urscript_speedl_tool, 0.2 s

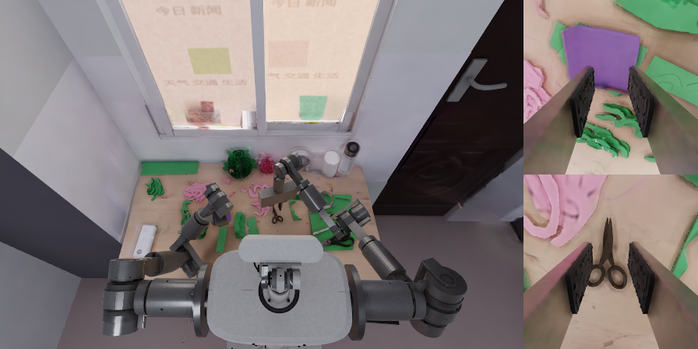R 33 1234 611, -4 100 -2, 95 4 32, 29. L -221 1189 572, -7 98 21, 32 22 -92, 28. Camera 1276, -2 84 55, 100 3 0

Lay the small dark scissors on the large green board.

speedl(in_tool([0.008, -0.023, -0.003, -0.13, 0.00, 0.16]), a=5) # right
rq_move(180) # right
speedl(in_tool([0.000, 0.000, 0.000, 0.00, 0.00, 0.00]), a=5) # left
rq_move(181) # left
